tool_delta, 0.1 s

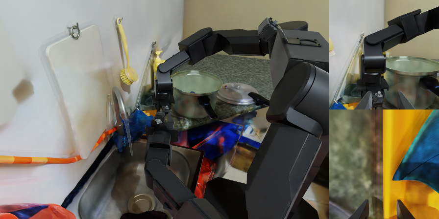R -12 629 877, -4 100 5, -99 -3 -14, 27. L 0 437 611, 11 -25 96, 99 -1 -12, 25. Camera 656, 0 57 82, 100 0 0

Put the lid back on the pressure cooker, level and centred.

R501507493498499500500 L500500500500500500501
